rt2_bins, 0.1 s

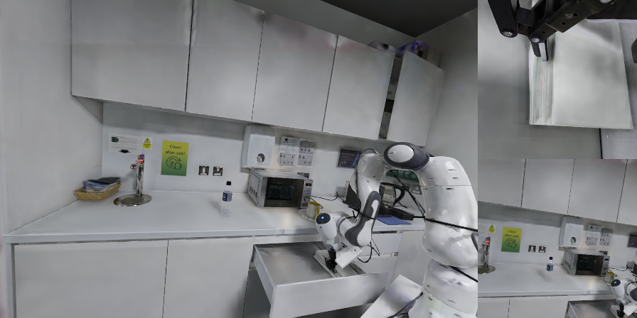R 322 -25 -143, -14 -51 -85, -24 -82 53, 87. Camera -28 909 466, 86 -50 -10, -49 -86 11

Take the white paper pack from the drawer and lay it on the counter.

0 127 125 133 133 126 128 0
